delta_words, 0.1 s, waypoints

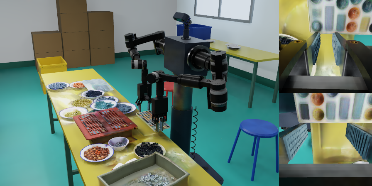R 35 812 1855, -1 100 3, -90 0 -43, 62. L 124 807 1560, 1 100 -1, 90 0 44, 20. Camera 899, 0 34 94, 100 0 0

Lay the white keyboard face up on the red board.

R left 18 up 18 near 2 tipaway 0 open 2 L left 18 up 18 away 1 tipaway 0 open 2
